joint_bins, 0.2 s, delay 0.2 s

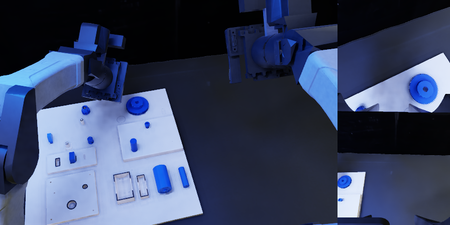R joints 0 72 71 -41 -1 -1, 337 -247 228, 74 2 -68, 2 -100 0, 74. L joints -22 122 94 -27 0 0, 471 57 58, 53 -22 -82, -38 -92 0, 50. Camera -122 5 725, 61 -11 -78, -18 -98 0

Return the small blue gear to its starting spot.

128 128 128 128 128 128 255 136 124 119 134 128 129 173
